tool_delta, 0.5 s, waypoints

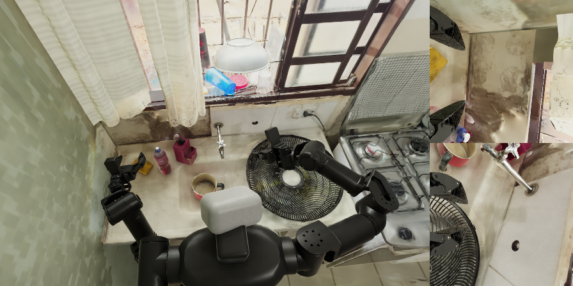R 188 1021 650, -33 71 62, 88 0 47, 41. L -428 999 626, -6 30 95, 99 -11 10, 92. Camera 1213, -2 83 56, 100 2 0

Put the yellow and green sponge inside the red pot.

R500500500500500500501 L444411583545478458500
